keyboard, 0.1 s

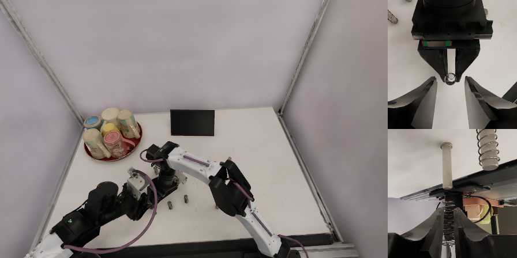R -181 769 301, -31 87 -38, 75 -3 -66, 14. L -192 711 290, 55 57 60, 74 -1 -67, 36. Camera 859, -2 75 66, 100 3 0

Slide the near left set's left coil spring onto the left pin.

R> x14
